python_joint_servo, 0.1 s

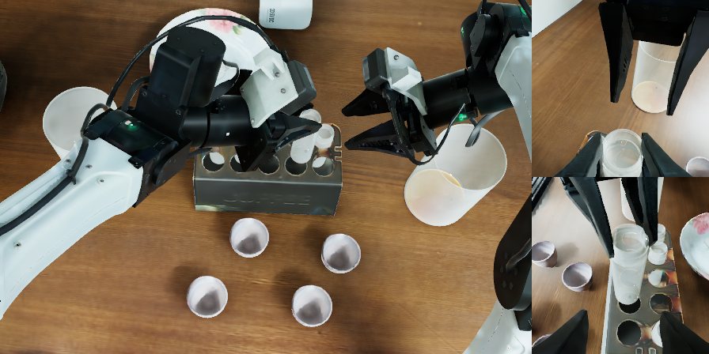R joints -5 111 93 -85 -57 -99, 343 -131 206, -6 84 -54, 100 2 -8, 44. L joints -31 93 64 -2 37 19, 344 -70 222, 27 -87 -42, -95 -31 3, 23. Camera 4 3 856, 38 -4 -92, 1 -100 4
right.servo_j([-0.088, 1.937, 1.624, -1.479, -0.987, -1.731])
right.gripper.move(0.044)
left.servo_j([-0.546, 1.632, 1.112, -0.039, 0.654, 0.333])
left.gripper.move(0.023)

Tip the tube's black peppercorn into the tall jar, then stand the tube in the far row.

right.servo_j([-0.056, 1.987, 1.697, -1.525, -1.007, -1.848])
right.gripper.move(0.045)
left.servo_j([-0.489, 1.686, 1.229, -0.182, 0.860, 0.515])
left.gripper.move(0.018)
